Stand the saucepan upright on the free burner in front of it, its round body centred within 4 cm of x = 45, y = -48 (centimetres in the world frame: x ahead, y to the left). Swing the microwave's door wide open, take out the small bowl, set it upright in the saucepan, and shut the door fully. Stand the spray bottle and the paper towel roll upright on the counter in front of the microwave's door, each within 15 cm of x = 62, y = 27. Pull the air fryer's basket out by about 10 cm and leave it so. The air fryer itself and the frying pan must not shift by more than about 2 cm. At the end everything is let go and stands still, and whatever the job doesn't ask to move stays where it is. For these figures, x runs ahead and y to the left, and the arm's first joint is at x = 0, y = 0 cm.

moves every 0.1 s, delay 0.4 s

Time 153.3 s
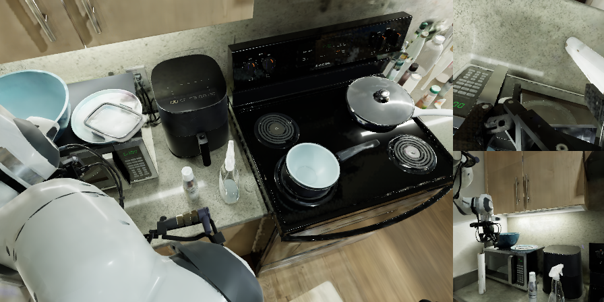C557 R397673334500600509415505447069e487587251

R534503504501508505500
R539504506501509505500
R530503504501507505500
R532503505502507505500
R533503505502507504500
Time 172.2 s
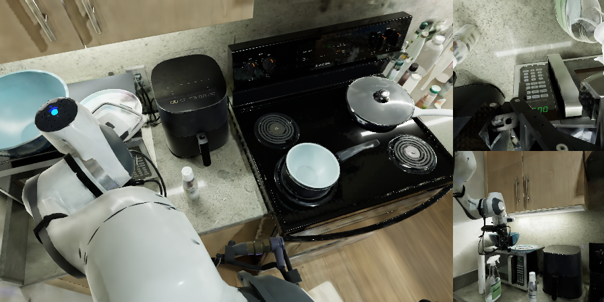C557 R427676347493597522401497484060e501579242

R533502523503495506500
R528501520503496505500
R529504521503496505500
R528507523503496506500
R531511526503496506500
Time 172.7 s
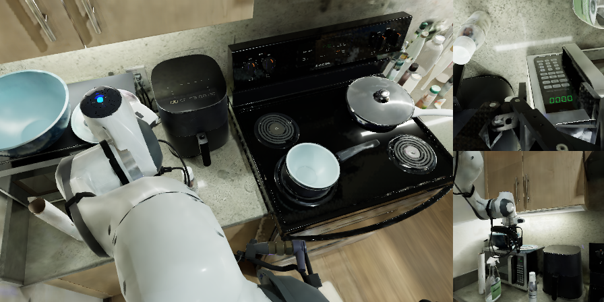C557 R438677356488597523402493481060e504579243

R526510523503497505500
R527514525504497504500
R527516525504497504500
R531518527504496505500
R526515524503497504500
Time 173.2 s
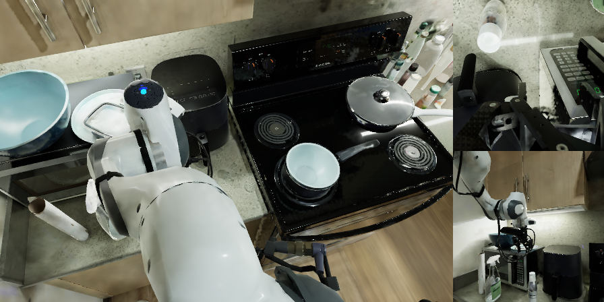C557 R449678363484596523403489479060e505579245

R528517525504497504500
R528518526504497504500
R530520529504497504500
R525516526504498503500
R526517529504498503500
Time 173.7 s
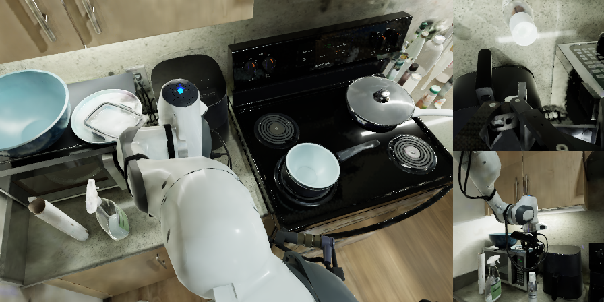C557 R462685371480595524404486476060e506581250

R527518531504498503500
R530521533504498504500
R526517530504498503500
R521523530504498503500
R515525530504498502500
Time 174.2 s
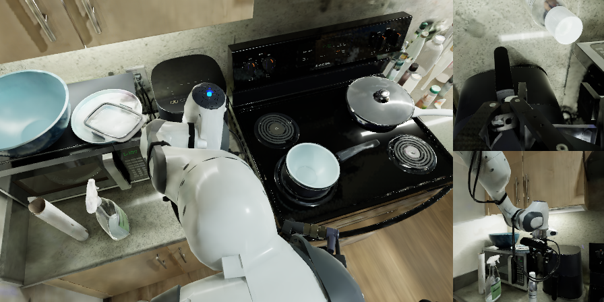C557 R472692377477594524405484475060e507583256

R511527529504498502500
R509525528504499502500
R507520525504499502500
R504516523505499502500
R502512520505499502500
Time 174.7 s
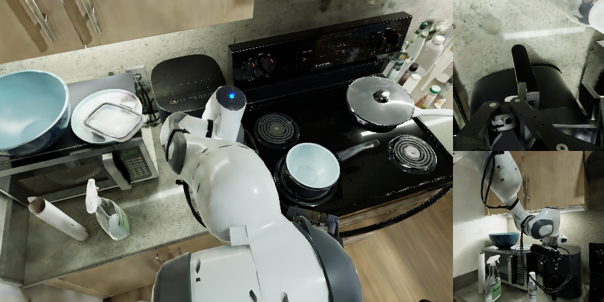C557 R481701383475594524405482473060e508587263

R500510518504499502500
R500508516504499502500
R500508516504500502500
R501508516504500502500
R501508516504500502500
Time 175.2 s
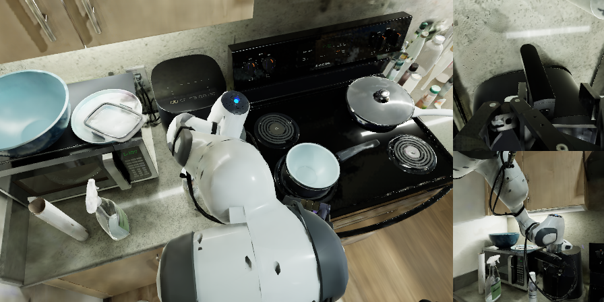C557 R483708388475594524406482472060e508591270

R502506515504500502500
R502503514504500501500
R502501513504500501500
R501499512504499501500
R501499511504499501500
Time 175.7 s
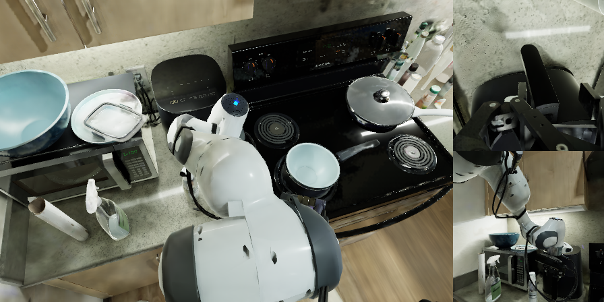C557 R482712389474594524406481472060e508594272

R502499511504499501500
R502500509503500501500
R502500506
R500500503
hold
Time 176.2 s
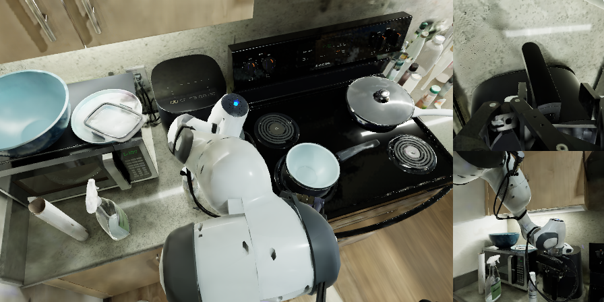C557 R482713390474593525406481472060e508594273

hold
hold
hold
hold
hold
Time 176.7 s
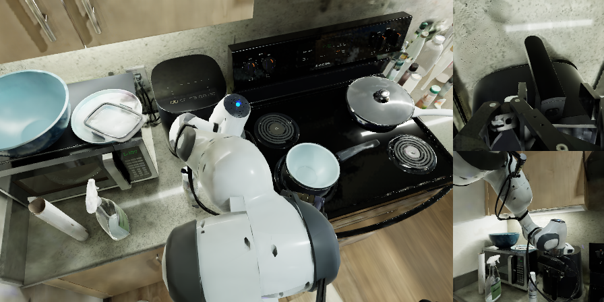C557 R483713393473592527406481471060e508595275

R498506505
R495513510
R492520516
R489525520
R489526521
R490524521
R492518518
R493512515
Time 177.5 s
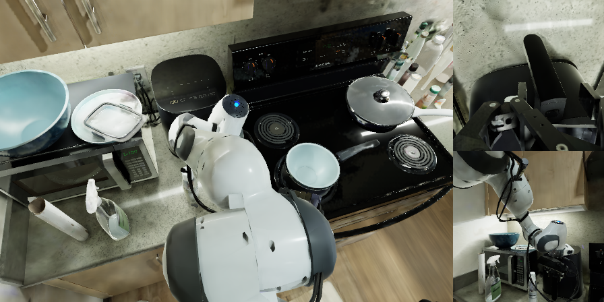C557 R481715395473592527406481471060e508597277

R495506510
R496503506
R497501503
R497500502
R498500501500501500460
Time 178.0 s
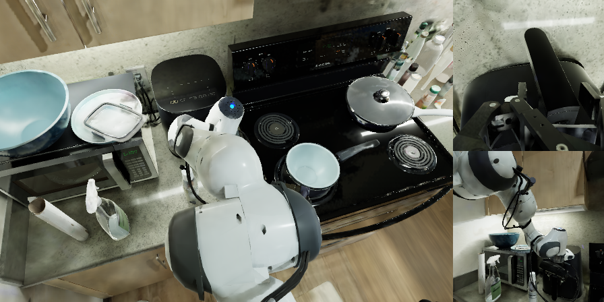C557 R479723399473592527406481471060e506604283

R498501501500501500460
R498501501500501500460
R498501501500501500460
R501501501500501500460
R501501501500501500460
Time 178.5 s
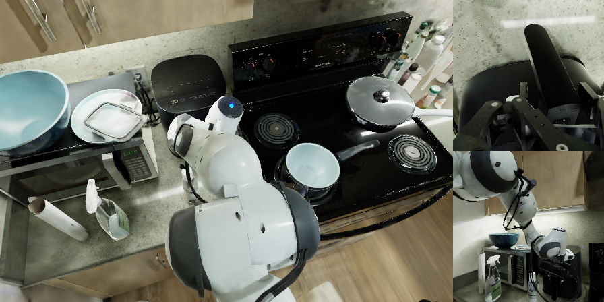C557 R478723401472592527406481470052e506604283

R501501501500501500460
hold
hold
hold
hold
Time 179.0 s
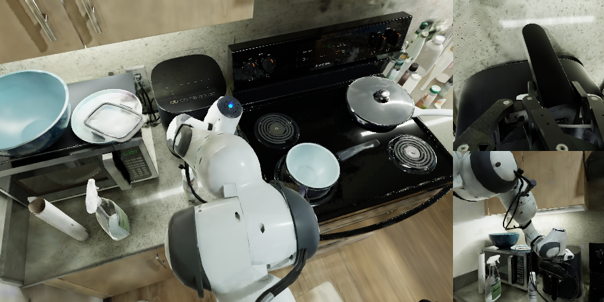C557 R477723401472592527407481470040e506604283

R504502491
R507502480
R511502466
R514502454
R514502453
R515503450497499500490
R515502451496499500490
R515502452496499500490
R514502455497499500490
R512502462497499500490
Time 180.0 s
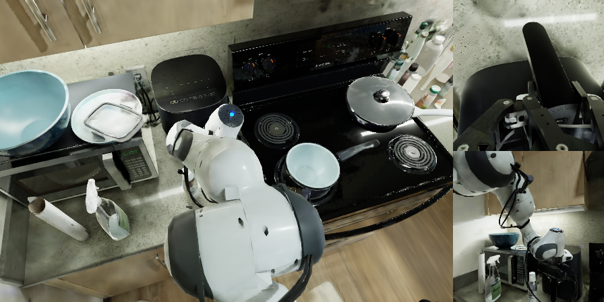C557 R479723396473591530406481471040e507601281

R511502465497499500490
R510502468
R510502469
R510502469
R510502469
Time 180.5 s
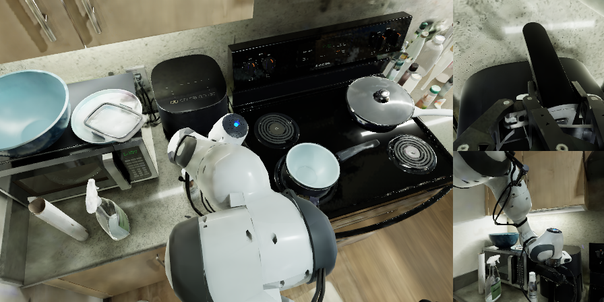C557 R482723388473592530406482471040e508597276

R510502469
R509501472
R509501475
R508501477
R507501479
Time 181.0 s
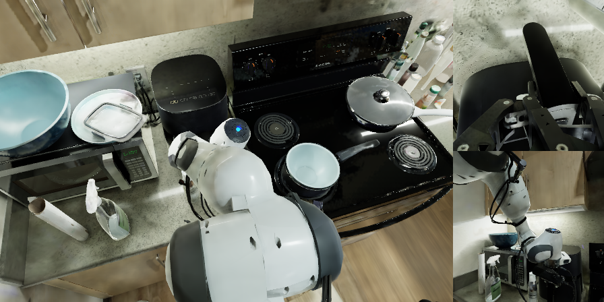C557 R483723384473592529406482471040e509595275

R507501480
R507501481
R506501483
R505501487
R504501492
